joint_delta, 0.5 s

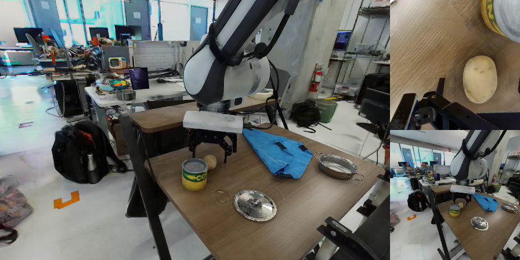R joints 22 61 -13 -84 17 143 42, 682 134 21, 0 0 -100, 65 76 0, 85. Camera 275 438 355, 77 -48 -42, -51 -86 3

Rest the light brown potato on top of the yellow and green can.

R500494500491501502493500
